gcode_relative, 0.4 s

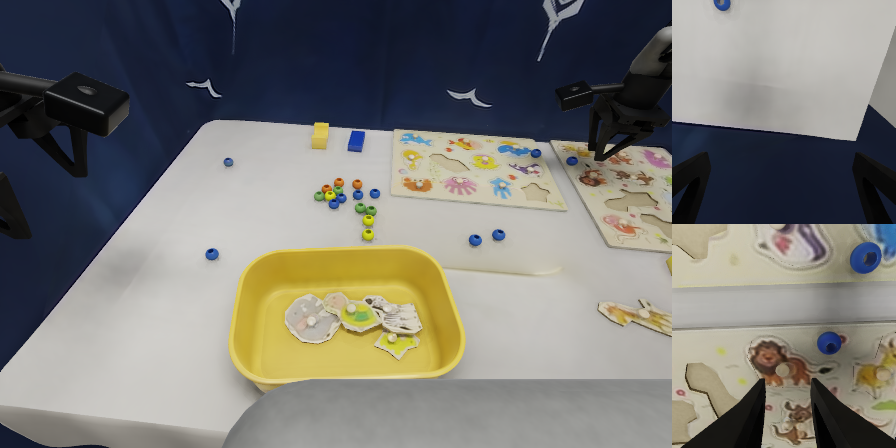R 559 -396 62, 1 2 -100, 99 -17 1, 29. L 304 341 179, -4 0 -100, -100 -1 4, 90. Base. Camera 61 61 390, 70 0 -72, 0 -100 0

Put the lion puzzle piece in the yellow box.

T1 G91 G1 X-5.1 Y-13.4 Z-4.6 A-0.7 B0.8 C-0.7 S29.8
